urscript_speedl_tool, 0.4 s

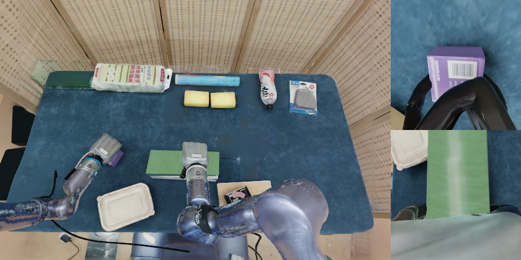R -32 724 156, -47 87 -14, 3 18 98, 82, tips -12 83 132, -19 152 143, -26 78 90, -36 77 70, -51 84 61. L -333 826 215, -6 99 -12, 46 13 88, 60, tips 24 83 125, 42 133 141, 37 73 85, 46 78 65, 62 74 56. Camera 859, 1 93 36, 100 -1 0

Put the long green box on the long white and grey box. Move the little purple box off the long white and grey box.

speedl(in_tool([-0.001, 0.000, -0.001, 0.00, 0.00, 0.00]), a=5) # right
rq_move(2) # right
set_thumb([-0.001, -0.006, 0.004]) # right
set_index([0.001, 0.006, -0.001]) # right
set_middle([0.000, 0.000, 0.000]) # right
set_ring([0.000, 0.000, 0.000]) # right
set_little([0.000, 0.000, 0.000]) # right
speedl(in_tool([0.000, 0.000, 0.000, 0.00, 0.00, 0.00]), a=5) # left
rq_move(3) # left
set_thumb([0.005, -0.021, 0.016]) # left
set_index([-0.004, 0.032, -0.002]) # left
set_middle([0.000, 0.000, 0.000]) # left
set_ring([0.000, 0.000, 0.000]) # left
set_little([0.000, 0.000, 0.000]) # left
